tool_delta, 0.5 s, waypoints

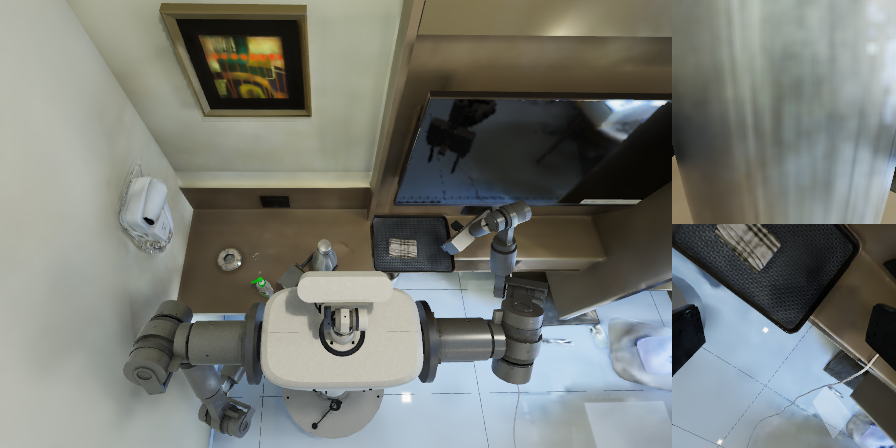R 455 1191 551, -2 96 27, 77 -16 62, 94. L -11 1291 504, 63 -9 77, 78 1 -63, 89. Camera 1461, 2 89 45, 100 -2 0

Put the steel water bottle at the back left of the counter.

R500500500500500500500 L532503503499500500487
